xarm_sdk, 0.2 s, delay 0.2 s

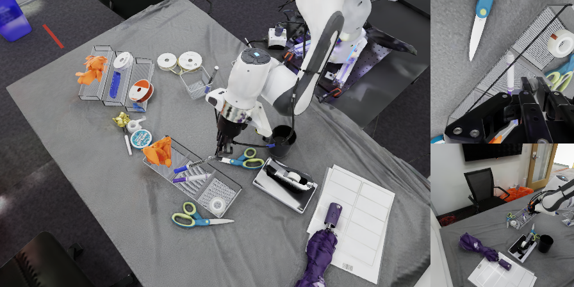R 701 67 136, 39 8 -92, 56 77 31, 14. Camera 955 340 950, -30 -34 -89, -75 66 0
arm.set_servo_cartesian([700.7, 66.7, 136.4, 161.3, 14.8, 139.0])
arm.set_gripper_position(131)

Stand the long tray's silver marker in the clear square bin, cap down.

arm.set_servo_cartesian([645.7, 30.2, 226.1, 161.3, -0.6, 123.7])
arm.set_gripper_position(0)
